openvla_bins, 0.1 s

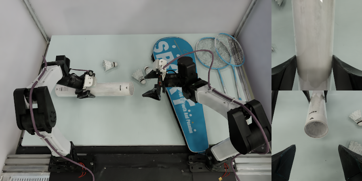R 44 -22 898, -96 1 27, 12 -88 47, 85. L -199 -5 993, 78 24 57, -7 95 -29, 63. Camera 947, -2 -51 -86

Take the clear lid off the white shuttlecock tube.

128 128 128 128 128 128 249 128 128 128 128 128 128 142
